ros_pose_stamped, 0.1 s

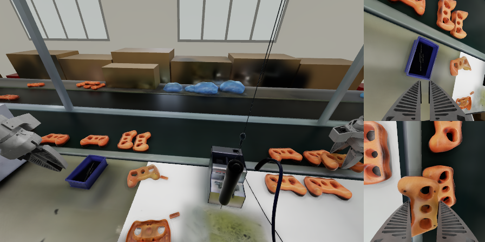R 352 -702 63, 13 -18 -97, 98 -11 16, 66. L 256 477 139, 10 -41 -91, 12 -90 42, 19. Base. Camera -116 27 579, 84 -1 -54, -1 -100 0
right_pose: {position: {x: 0.3519, y: -0.7017, z: 0.0632}, orientation: {x: 0.745, y: 0.658, z: -0.008, w: 0.112}}
right_gripper: {position: 0.0662}
left_pose: {position: {x: 0.2563, y: 0.4771, z: 0.1385}, orientation: {x: 0.974, y: 0.071, z: 0.038, w: 0.212}}
left_gripper: {position: 0.0191}
base: {forward: 0.0000, left: 0.0000, turn_left: 0.000}

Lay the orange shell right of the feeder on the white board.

right_pose: {position: {x: 0.2752, y: -0.7438, z: 0.0424}, orientation: {x: 0.744, y: 0.661, z: -0.033, w: 0.091}}
right_gripper: {position: 0.0516}
left_gripper: {position: 0.0205}
